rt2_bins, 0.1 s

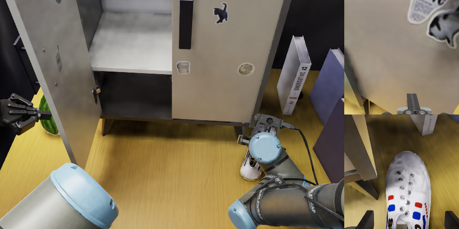R 498 -298 91, 61 -20 -77, -32 -95 0, 87. L 380 321 348, 38 -78 -50, -90 -44 0, 0. Camera -198 -33 1039, 65 3 -76, 4 -100 0

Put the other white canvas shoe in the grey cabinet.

0 131 127 119 128 128 128 0 128 128 128 128 128 128 255
